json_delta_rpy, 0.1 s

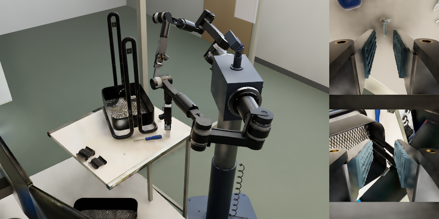R 406 -167 306, 25 62 -74, -14 78 61, 25. L 356 4 19, 0 0 -100, -18 -98 0, 20. Camera 539 1559 1251, -9 -82 -56, -99 10 0

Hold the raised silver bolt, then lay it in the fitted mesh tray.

{"right": {"grip": 0.32}, "left": {"position": {"x": -0.3, "y": -0.2, "z": -0.8}, "grip": 0.26}}
